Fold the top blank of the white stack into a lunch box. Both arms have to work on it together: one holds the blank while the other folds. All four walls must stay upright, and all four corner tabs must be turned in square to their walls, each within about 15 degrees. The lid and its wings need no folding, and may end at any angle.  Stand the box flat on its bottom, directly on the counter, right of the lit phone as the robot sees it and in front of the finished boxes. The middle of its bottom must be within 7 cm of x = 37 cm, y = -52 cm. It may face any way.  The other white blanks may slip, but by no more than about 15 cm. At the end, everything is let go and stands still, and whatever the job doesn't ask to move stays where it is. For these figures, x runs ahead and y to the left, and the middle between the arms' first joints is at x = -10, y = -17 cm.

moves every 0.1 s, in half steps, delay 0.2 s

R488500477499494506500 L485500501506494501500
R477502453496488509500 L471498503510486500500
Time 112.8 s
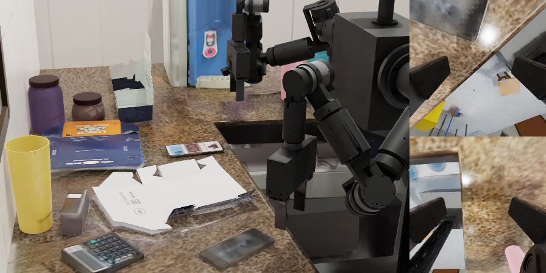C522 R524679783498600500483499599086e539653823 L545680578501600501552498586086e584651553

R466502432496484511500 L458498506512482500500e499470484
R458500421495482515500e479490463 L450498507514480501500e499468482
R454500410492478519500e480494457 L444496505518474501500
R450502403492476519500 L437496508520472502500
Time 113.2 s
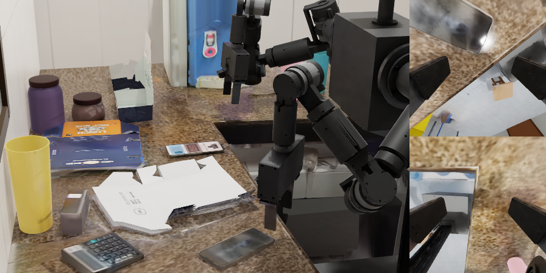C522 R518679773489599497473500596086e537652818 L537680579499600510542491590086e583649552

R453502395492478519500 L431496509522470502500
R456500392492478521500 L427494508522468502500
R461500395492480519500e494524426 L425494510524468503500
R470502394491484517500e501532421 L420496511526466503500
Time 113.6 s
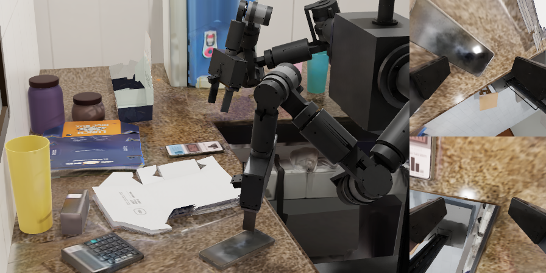C522 R507679751475596488457500590086e533651807 L523679580493597525522477595086e580646554

R483504389489488516500 L418496511526466503500
R487502388489490516500 L418494511526466503500
R493502380489490516500e511522423 L420494511526466503500
R498502373489490516500e519526414 L420494511524466503500
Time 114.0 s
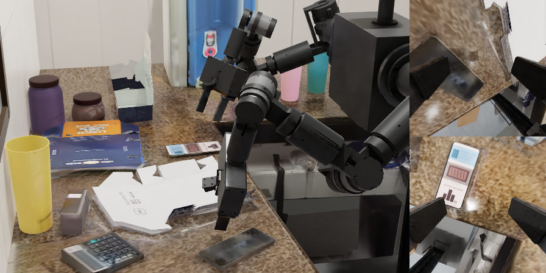C522 R500678728463590478447499585086e532655793 L505678582482589541499458591086e577643558

R506502365487492516500 L424494512524468503500
R509502361486492518500 L427496510524470503500
R510502363486492518500 L431496509522472502500
R514502366487494516500 L437496508520472502500
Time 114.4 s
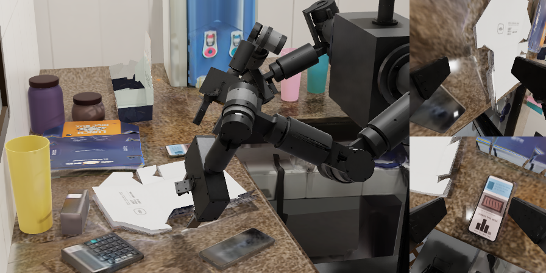C522 R498677700453582467441499581086e535658777 L487677584467580551478441578086e573640562

R514502374487496514500e528504430 L446496508518476501500
R515502381489494514500e531502433 L451496509516480501500
R517502393489496512500 L462496507512484500500
R515502403490496510500 L471498505510488500500
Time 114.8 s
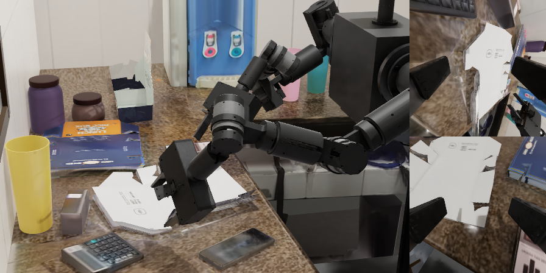C522 R500677672445571457438499579086e540657763 L473677586455571554466430563086e570637565

R513502423492496509500 L485500503504494499500
R509502441495498507500
R506502467
R506504491
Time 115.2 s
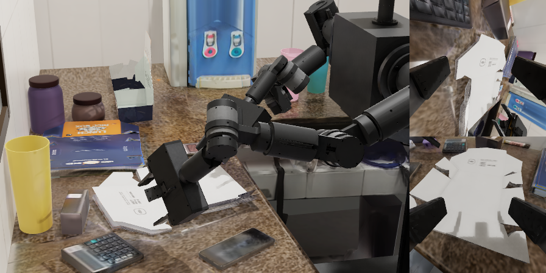C522 R502677654441564451436500577086e544656753 L468676586451568555461427556086e569635567

R504504499
R502504498
R502504498
R504504499
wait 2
R483514491 L500516502500500500460
R465528481 L499530504502500500460
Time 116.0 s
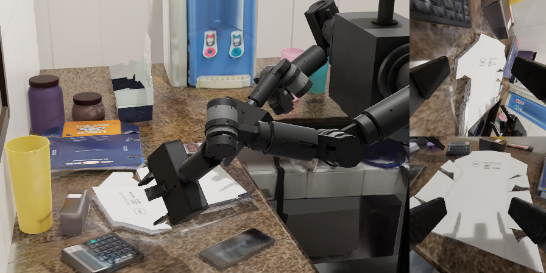C522 R503676651440563450436500576086e545655751 L468676586451568555461427556086e569635567

R454536473 L501544506500500500481
R447544469 L501552506500498500493
R454540475500502500500 L498548510
R461536480 L498540512
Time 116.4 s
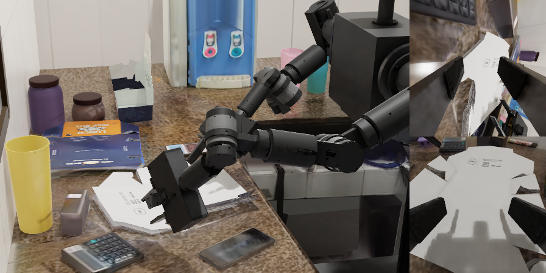C522 R494684647440563450436500577086e545653750 L468683587451568555461427556045e569638567

R478528490 L497524516
R494522497 L494512519
R500518498 L494504521
R500514500 L494498521
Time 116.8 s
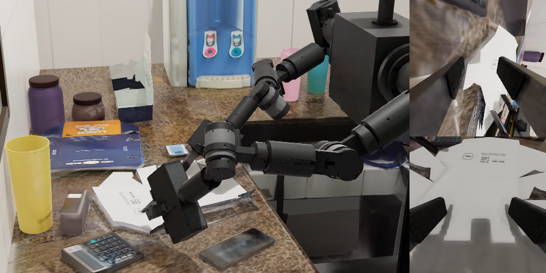C522 R488691643440563451437500577086e543648748 L467689590450567555461426555043e570643569

R500508500 L501484516493510507500
L506472511487520516500
L504486521484522519478
L500502533482524519478
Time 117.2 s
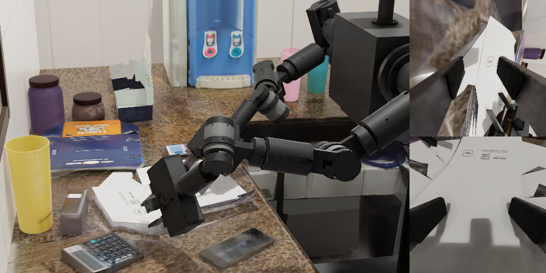C522 R487692643439562451437499577086e544648748 L466687595450567555467427560043e569644571

L501510516490514510481
L500512498498502502486
L501508496500500500486
L500500500500500500489
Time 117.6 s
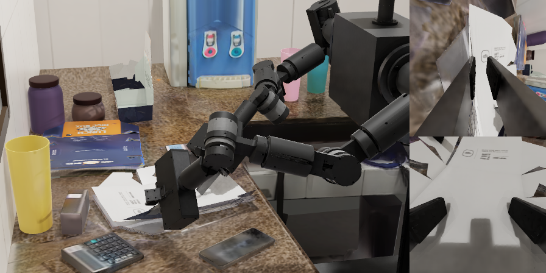C522 R487692643439562451437500577086e544648748 L467687599450567555483430570012e570647571

hold
hold
hold
hold
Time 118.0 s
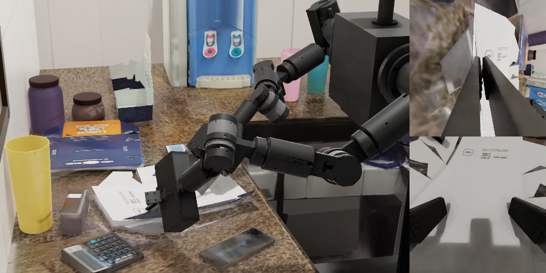C522 R487692643439562451437499577086e544648748 L467688598450568555483431570002e570647571

hold
hold
hold
L502494500503502507498
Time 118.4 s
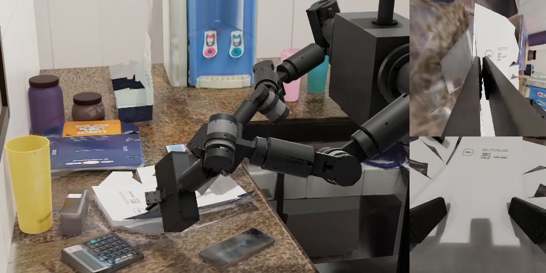C522 R487692643439562451436499577086e544648748 L467688598450568554483431570002e570648571

R500504500 L502488498505504515498
L506482499508504524498
L510476500508506530498
L514474503510508532498
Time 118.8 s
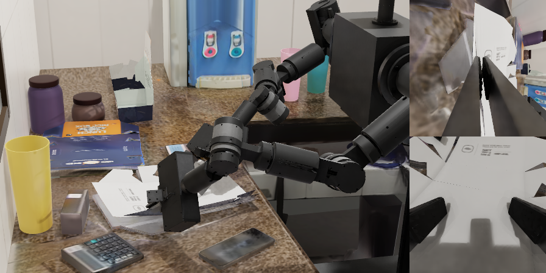C522 R487692642439562451437500577086e544648748 L467685598446562557490428569002e573652570

L516472503510510534498
L522470504508512540498
L525468507506514544498
L530468512500516551498
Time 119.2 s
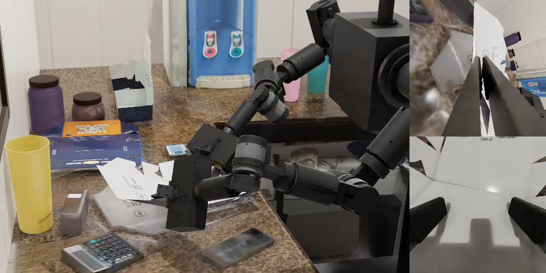C522 R487692642439562450437500577086e544648748 L470679599437542565514424563002e581664569

L536468515496518560498
L538474515495520558498
L540476516494522554498
L539480518492522551498
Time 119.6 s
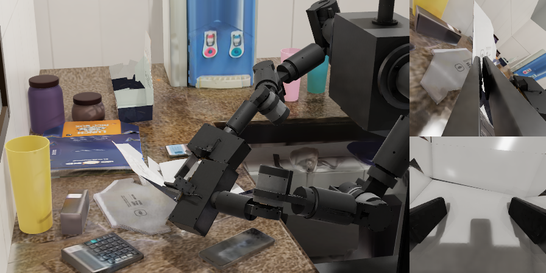C522 R488692642439562450436499577086e544648747 L477672600433516573551439560002e588673571

L539482518491522547498
L537488517490522543499
L535492519490522539499
L531494516490520533499
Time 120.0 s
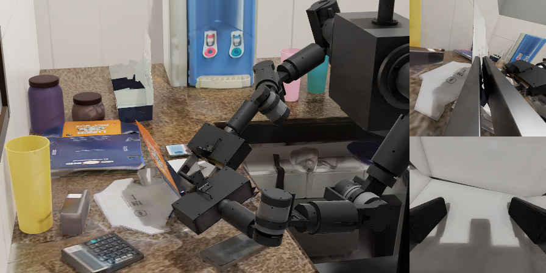C522 R488692642439562450436498577086e544648747 L485667603443497582579471554001e588672571

R502504502 L526496513491516527499
R502504500 L515500509495508513499
R502504500 L505500505
R502506500 L503502505
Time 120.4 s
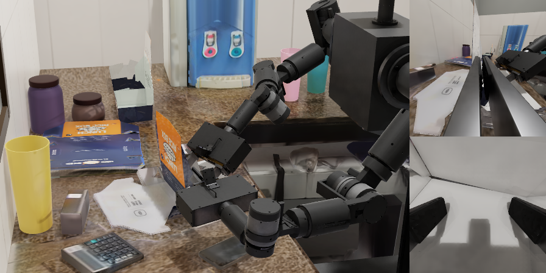C522 R488691642439561450436497576086e544648747 L491666606455492589589495544001e584666569

R502504500
R502504500
R502504500
R502504500
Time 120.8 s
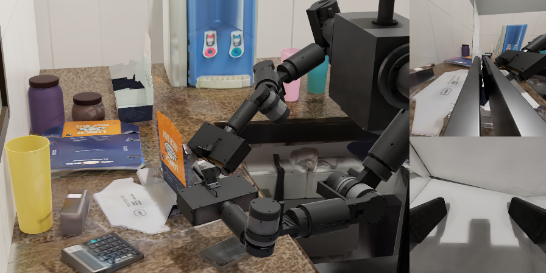C522 R488692642439562450436498577086e544648747 L491666606456492589590495544002e584667569

R502504500
R502504500
R502504500
R502504500
R502504500
R502504500
R502504500 L504502503
R502504500 L507502503
R504504499 L509502506
R502504500 L507504505
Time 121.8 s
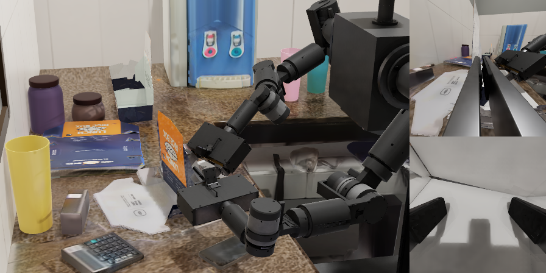C522 R487692642439562450436498576086e544648748 L491666607456492589590495544002e584667569

R502504500 L506504503
R504504501 L504502503
R502504500 L502504502
R502504500
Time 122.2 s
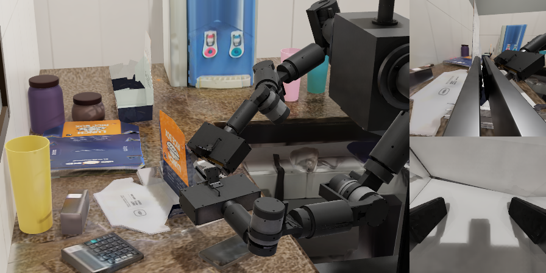C522 R487691642439561450436497576086e544648747 L492666607456492589590495544002e585669570

R502504500
R502504500
R504504501
R502504500
R502504500
R502504500
R502504500
R504504501
R502504500
R502504500 L505502495500502500523
R502504500 L509504487498502500523
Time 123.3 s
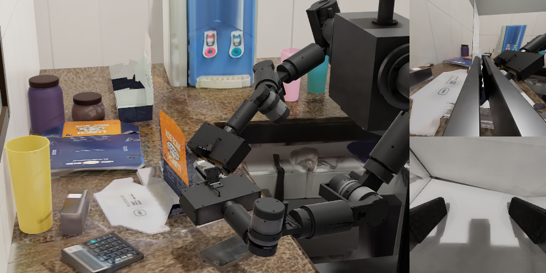C522 R487691642439561450436497576086e544648748 L493666607456492589590494544002e586669569

R506490501 L509504473498500502507
R507476503498500502500 L512506460
R508464510e496510511 L518502459
R507456518500502502500e495512513 L524500460
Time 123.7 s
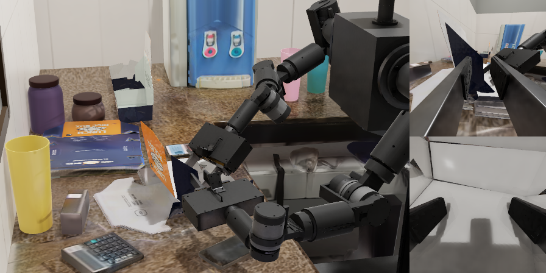C522 R489691642440562450436500577086e544648748 L495668604457493590590493542024e586668567

R508466530498506498460 L543478488494500499500
R510478545499510494460 L562454518488502498500
R509486559503516486460 L550480534473506495476
R509488567503520482460 L530502543457510490475
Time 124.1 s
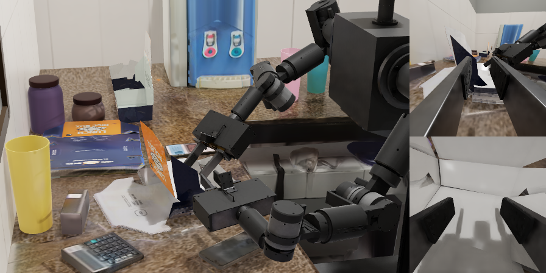C522 R491684648439563451438501579056e542650751 L502663599457496590590493542024e590669564

R510490573502524478469e498510508 L520512545440514484500
R510494577503528474483e501510504 L516518544428518480500
R512500576503528472500 L510520543421520479500
R512500576503528472500 L506524542415520477500
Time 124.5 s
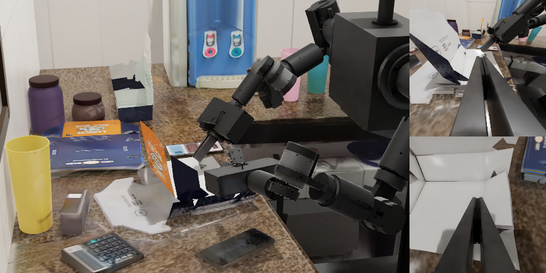C522 R493682664442573463454507588000e540651755 L509664609468533589593496536000e590667562

R511504571505526476500 L502524541418516480500
R508506565504522480500 L498524540422514483500
R507508550503514486500 L494526540439506490500
R505510538502510490500 L492526541452498497500
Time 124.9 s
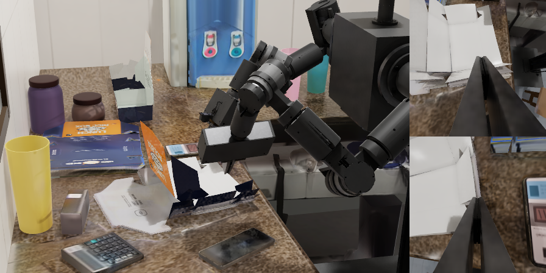C522 R496683679451584476474512596000e539651756 L511670618488583554597497526000e574647564

R501514525501506494500 L486536542474482499500
R499516516 L478542541492468500500
R498520510 L470554539504458503500e505558536
R497522506 L462558538511452508500e515574527
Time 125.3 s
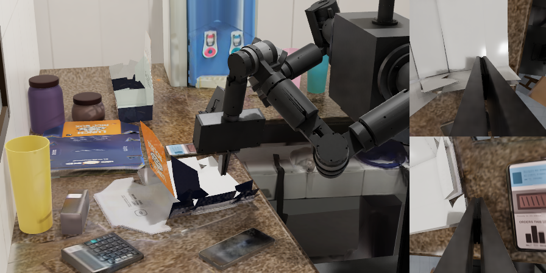C522 R497685686456587480481512597000e538652759 L508677627489596527593501536000e565640576

R498518502 L470554529511464506500
R498514502 L478546520509476506500
R498506502 L488536510506488503500
L497528504
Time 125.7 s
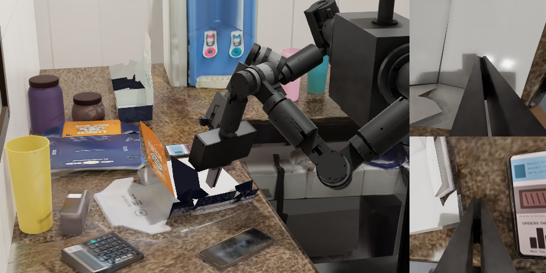C522 R497690687456588480481512597000e539655760 L501689634477593528577500563000e567652581

L500520500
L501514496
L500508498
hold
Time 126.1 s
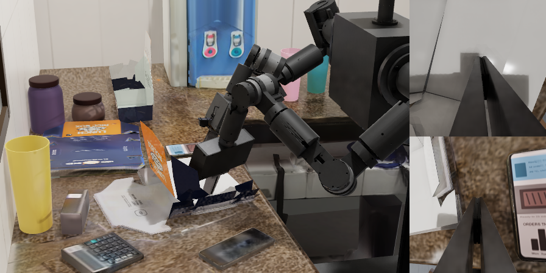C522 R497690688456588481481512597000e539655761 L500694635475592529575499566000e569656582

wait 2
R504502491500498502500
R505502483500496500500
R507500483
R507498483
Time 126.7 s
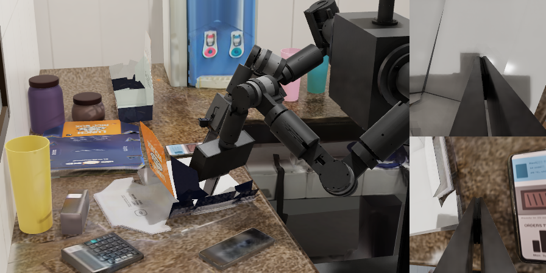C522 R496690687455587480481512597000e539655760 L500694635475592529576500566000e569656581

R507490485
R507482487
R511478484
R516476479
